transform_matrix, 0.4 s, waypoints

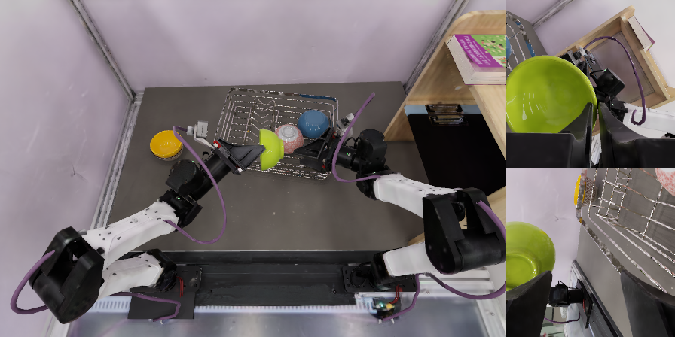R 321 -95 168, 51 83 -20, 15 -32 -94, 74. L 272 27 288, 67 -71 19, -47 -22 85, 5. Camera -110 20 854, 49 3 -87, 0 -100 -4
right matrix: 0.844 0.150 0.514 0.321 -0.452 -0.316 0.834 -0.095 0.288 -0.937 -0.199 0.168; gripper: 0.074
left matrix: 0.568 -0.472 0.674 0.272 0.667 -0.216 -0.713 0.027 0.482 0.855 0.192 0.288; gripper: 0.005

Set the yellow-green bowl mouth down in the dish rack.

right matrix: 0.812 0.200 0.549 0.301 -0.556 -0.021 0.831 -0.081 0.177 -0.980 0.094 0.236
left matrix: 0.568 -0.472 0.674 0.272 0.667 -0.216 -0.713 0.027 0.482 0.855 0.192 0.287; gripper: 0.000
